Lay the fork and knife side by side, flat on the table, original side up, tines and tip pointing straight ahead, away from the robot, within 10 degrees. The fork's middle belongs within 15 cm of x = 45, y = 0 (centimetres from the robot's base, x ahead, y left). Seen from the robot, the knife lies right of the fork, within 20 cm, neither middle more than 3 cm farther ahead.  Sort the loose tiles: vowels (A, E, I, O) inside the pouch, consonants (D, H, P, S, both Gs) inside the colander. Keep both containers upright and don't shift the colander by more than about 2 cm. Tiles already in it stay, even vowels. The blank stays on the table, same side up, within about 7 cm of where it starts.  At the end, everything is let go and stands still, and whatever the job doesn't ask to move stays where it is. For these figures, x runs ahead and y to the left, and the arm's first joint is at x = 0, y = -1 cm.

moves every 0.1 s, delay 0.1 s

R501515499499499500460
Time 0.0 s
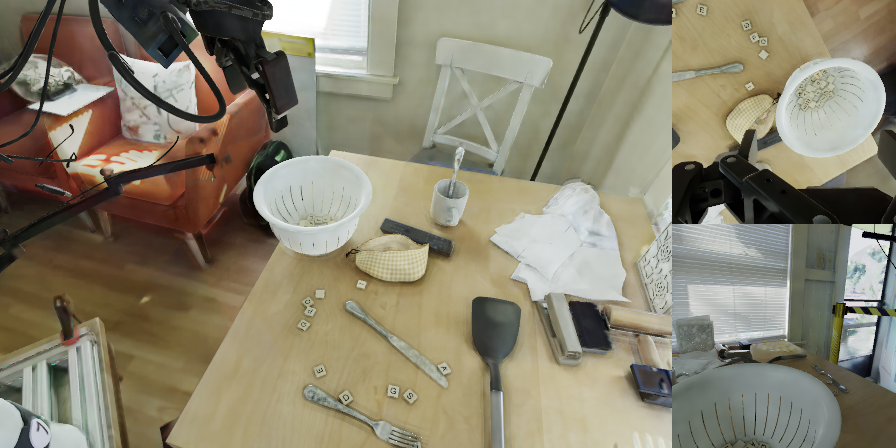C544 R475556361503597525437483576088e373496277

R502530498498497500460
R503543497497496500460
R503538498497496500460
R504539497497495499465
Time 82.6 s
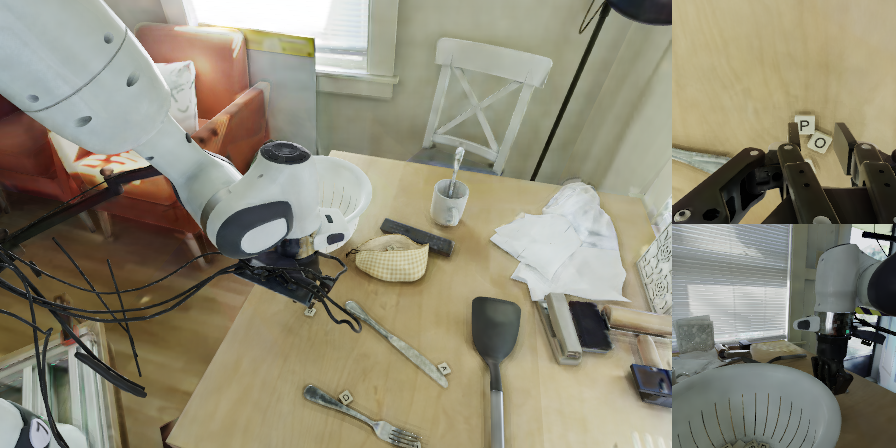C544 R481658359499600499411500545030e419507313

R502502502
R501501502
R501500502
hold
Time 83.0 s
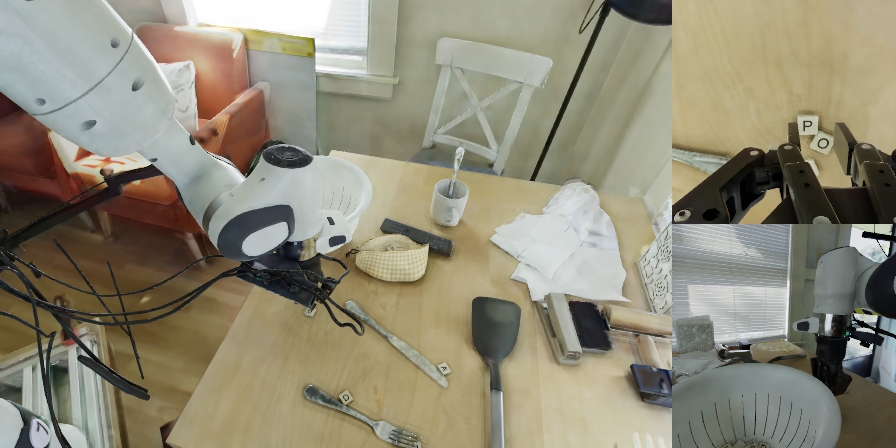C544 R482658360499600499410500544030e420507314

hold
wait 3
R499508500500498500500
R499515500500497500500
R500520499500496500500
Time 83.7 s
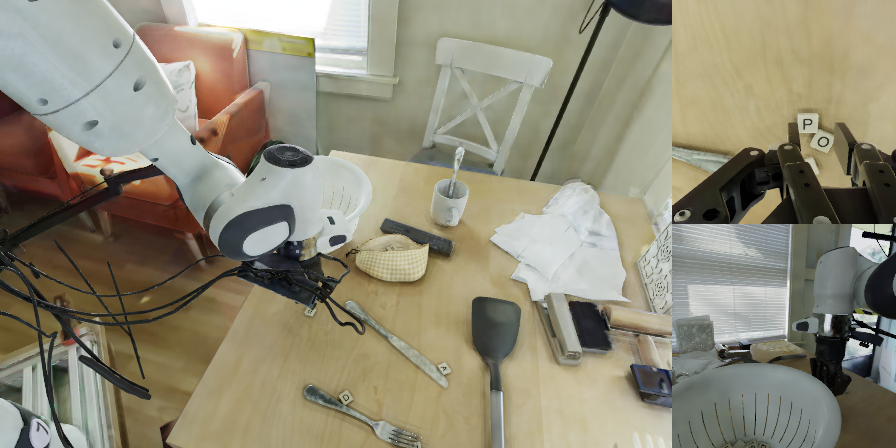C544 R482659360499600499410500543030e421508315

R501521499500497500500
R502517499
R503513500
R503511501
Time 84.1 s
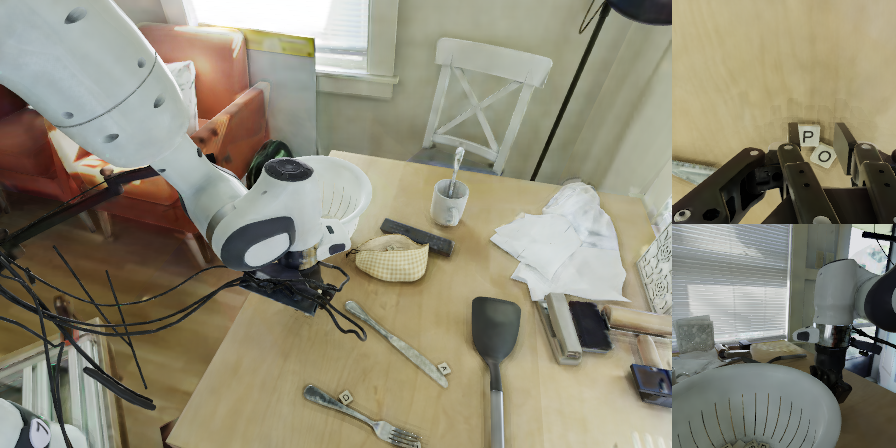C544 R481664360499600499409499541030e423510317

R502510501
R502510501
R501509500
R502508500
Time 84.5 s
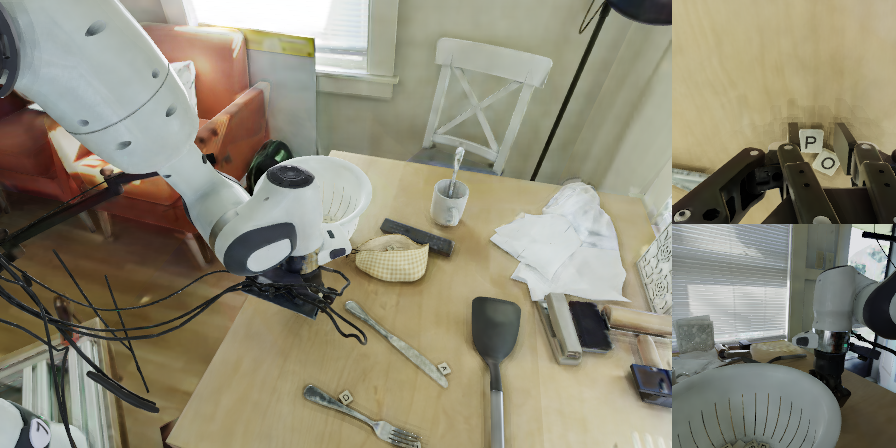C544 R481667360499600499409500541030e425512318

R502505500
R502503500
R502501501
hold
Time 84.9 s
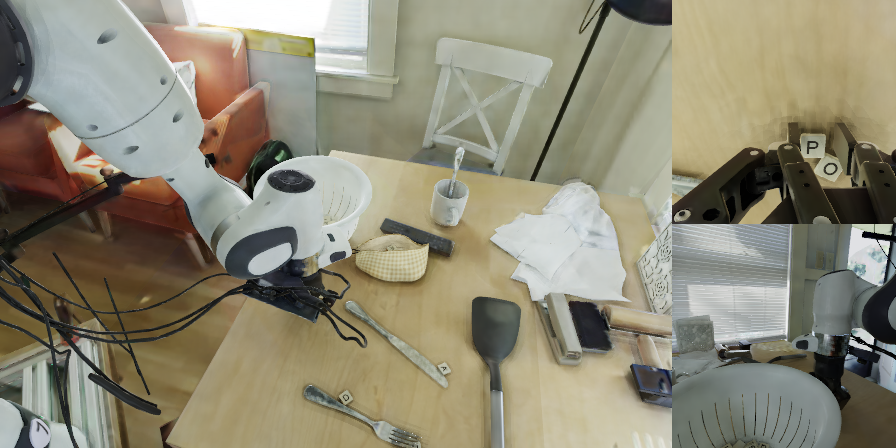C544 R481669360499600499409499541030e426513319

hold
hold
R501500500500499499470
R500501499500499500470
R500501499500499500474
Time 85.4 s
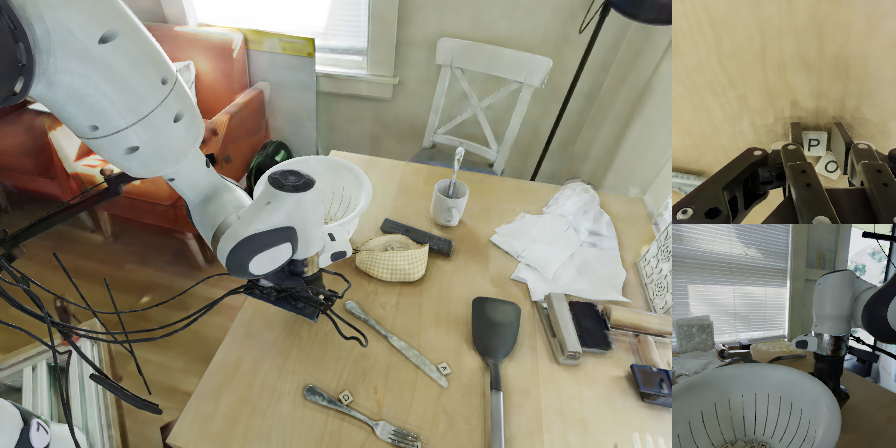C544 R482669360499600499409500541022e426513319

R500500499500500500483
R500500499500500500483
R499500499500500500484
R499495500
R499489500
R498466505
R496442511
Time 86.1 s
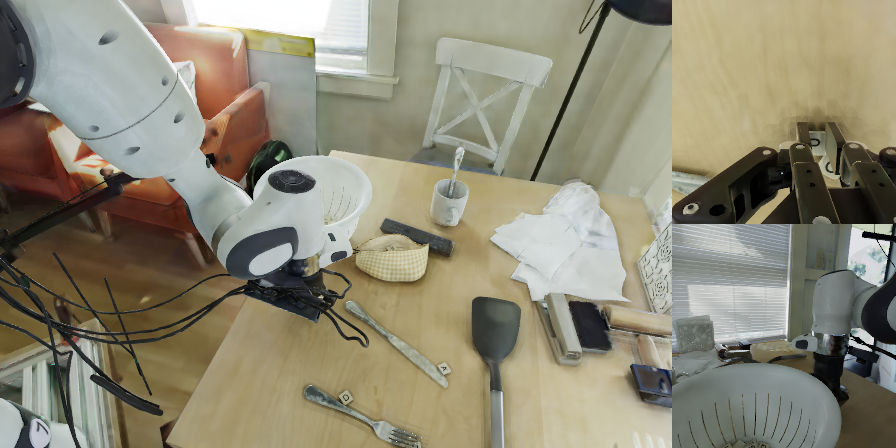C544 R482669360500600500408500540017e425513318

R493422517
R489411520
R488431513
R486434515
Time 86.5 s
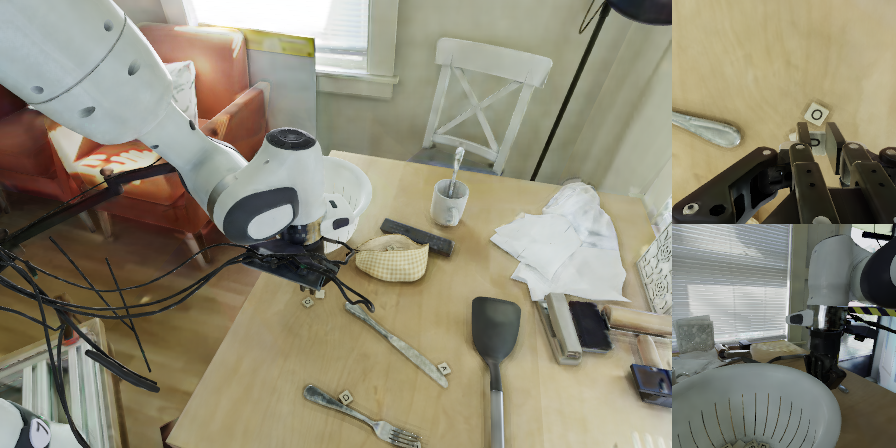C544 R483648367500600501408499538017e416506312

R486436518497503500490
R487438527497503500490
R490440534497503500490
R493457539497502500490
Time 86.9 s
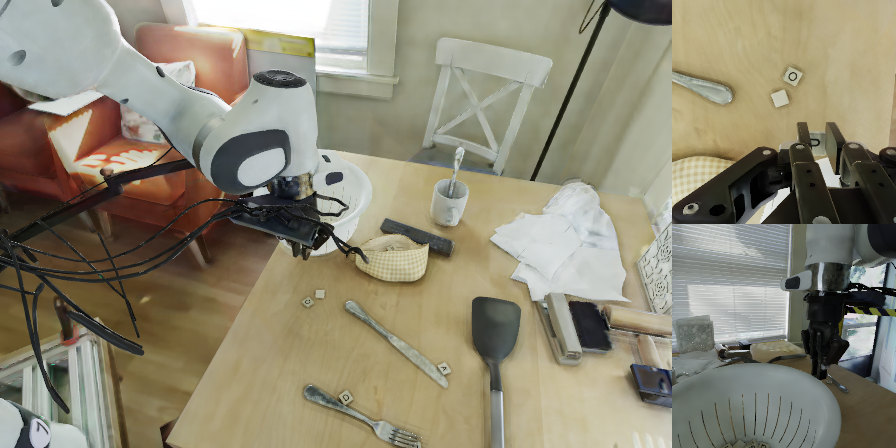C544 R480632376499600502408499538017e409501308

R497473541497502500490
R499487533496503500490
R501503533496503500490
R504514535496503500490
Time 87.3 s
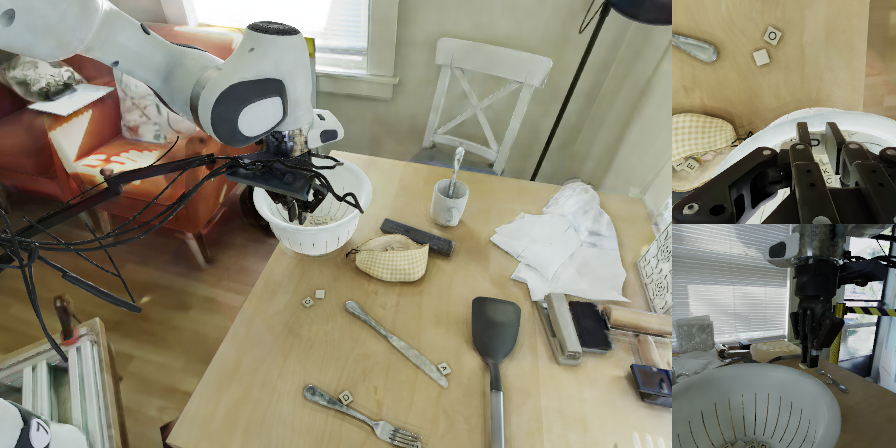C544 R479625388499600503407498538017e409502310

R505520536496503499490
R507528535496503499490
R508534533496503499490
R509538531496503498490
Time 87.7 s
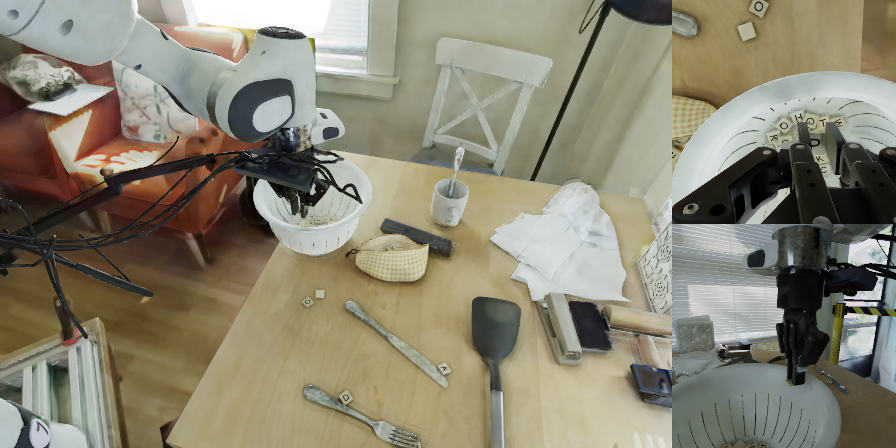C544 R479631396498600502407497538017e413506317

R509531524497503498490
R508533521497503498490
R508532517498503497490
R507530515498502497490
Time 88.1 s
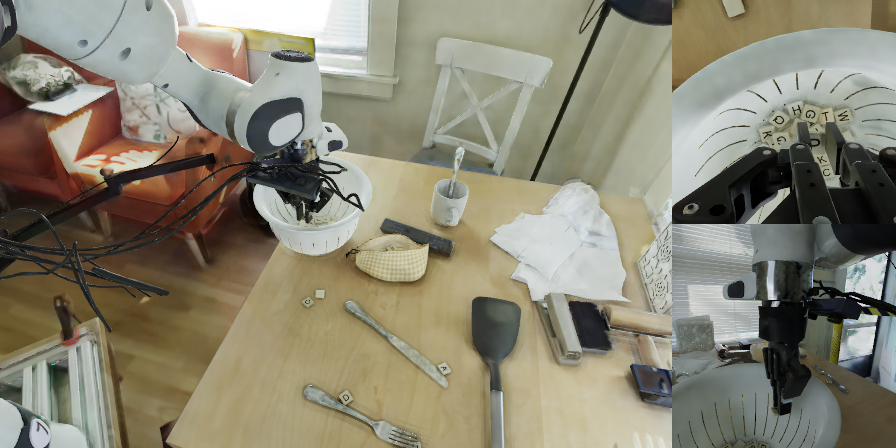C544 R481643403497600501408497538017e419513325

R506528513498502497490
R505522511498502497490
R505517509498503497490
R504513507498503497490
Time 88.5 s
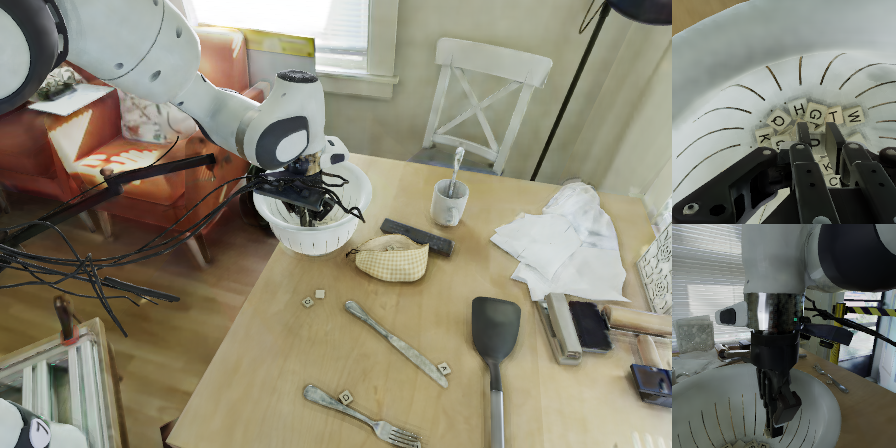C544 R481650406497600501408497538017e422517329

R504511505498502497490
R504509504497502497490
R503508503497502497490
R503506503498502497490
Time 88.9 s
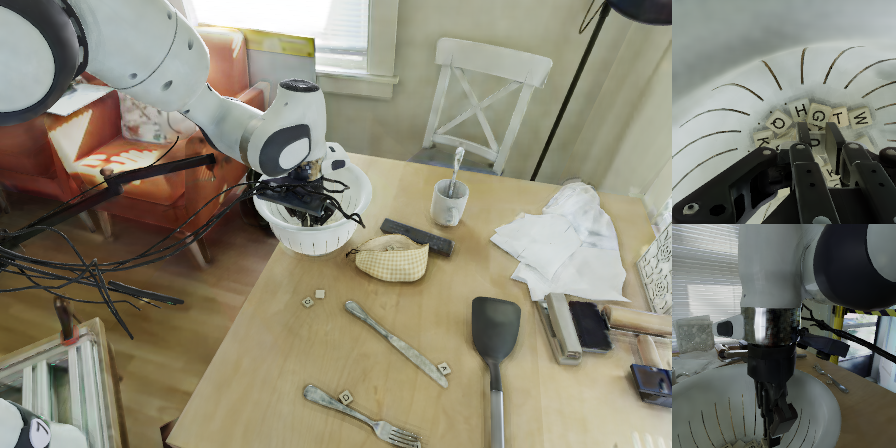C544 R482655407497600501408497538017e424520331

R503506502498502497490
R503506502498502497490
R503504502498502497490
R503502502498502497490
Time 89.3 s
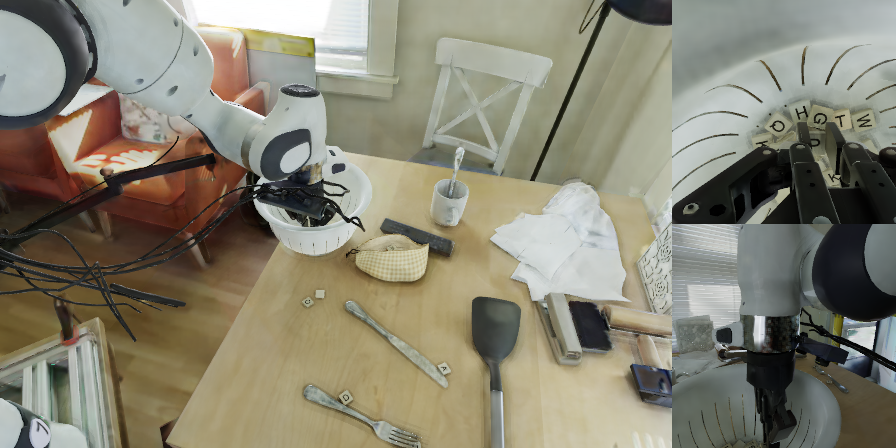C544 R482657407497600501408497538017e425521332

R503500501498502497514
R503499501498502497514
R503498501498502497514
R502498501498502498505
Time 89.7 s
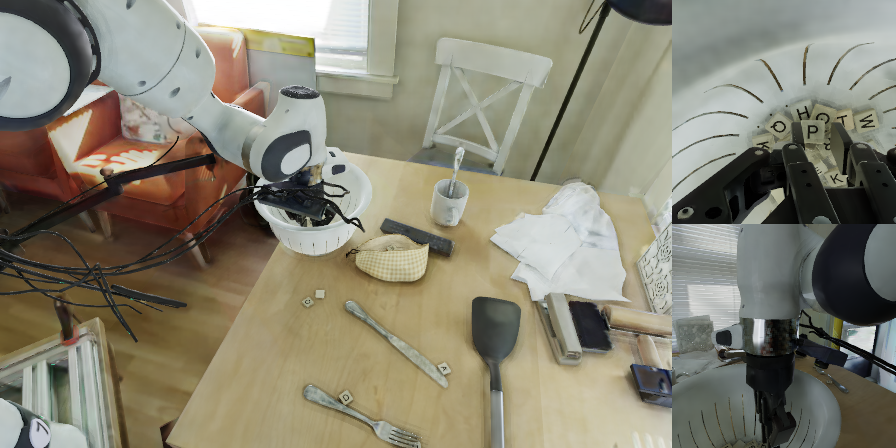C544 R482657407498600501408498539028e425521332

hold
R502500498
R502501497
R501501497
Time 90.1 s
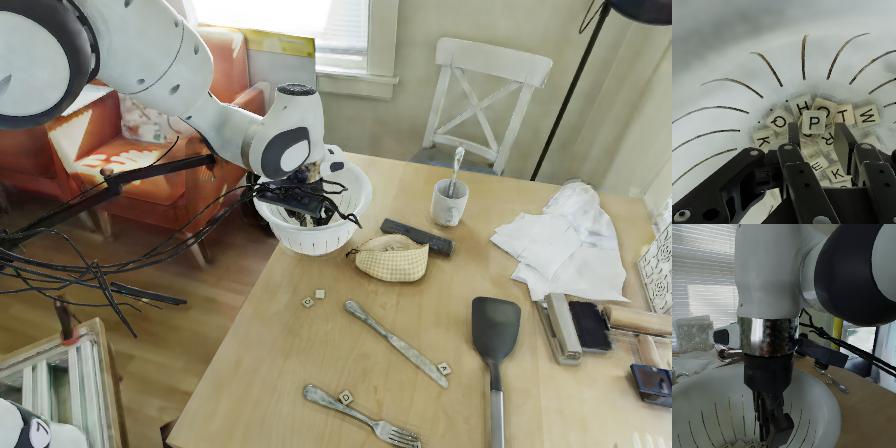C544 R482657408500600500408500540030e424521333

hold
hold
hold
hold
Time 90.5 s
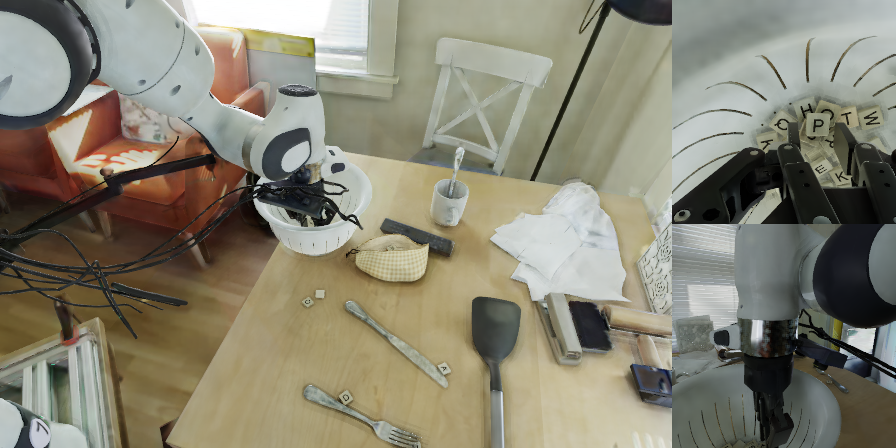C544 R483657408500600499408500540030e424522333

hold
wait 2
R500493500
R499487499
R496464493500502500500
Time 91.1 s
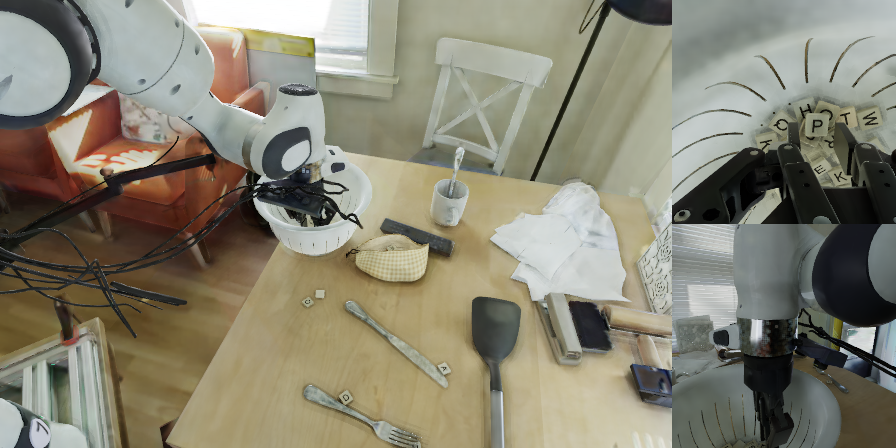C544 R483657408500600499408500540030e424521333

R493442487500505500500
R488426475500508500500
R482418464501510500500
R481440467501508500500
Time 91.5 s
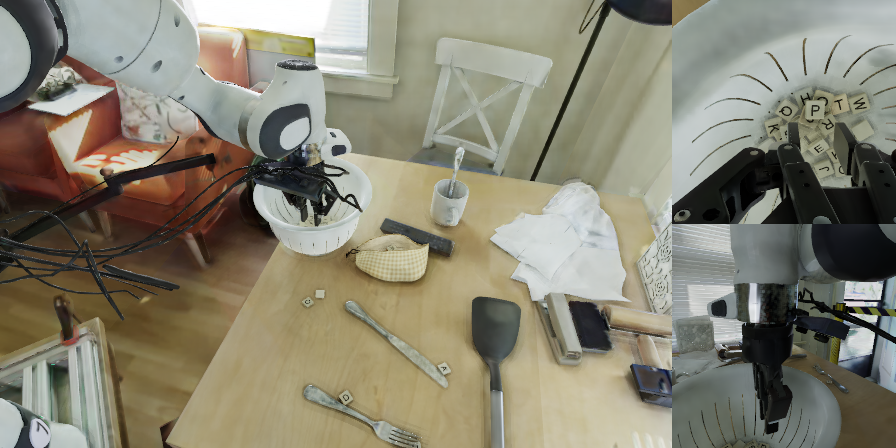C544 R483641405500600498411501545030e419514327

R478452457501508501500
R477461449501509501500
R480475443501509502500
R482483440502509502500
